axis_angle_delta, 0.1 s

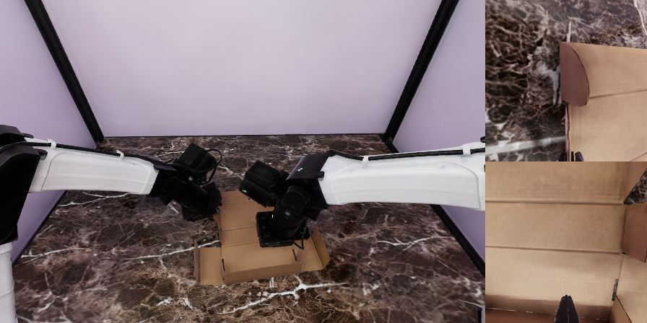R 237 -67 59, 21 11 -97, 14 -99 -8, 0. L 348 80 29, 32 -37 -87, 13 -89 43, 1. Camera -87 1 580, 76 0 -65, 0 -100 -1

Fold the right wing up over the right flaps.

right position: 0.5 0.9 -0.7; rotation: 0.38 -0.91 -0.18 2.7
left position: 0.2 -0.1 0.1; rotation: 0.28 -0.96 -0.03 0.6; gripper: 0.0
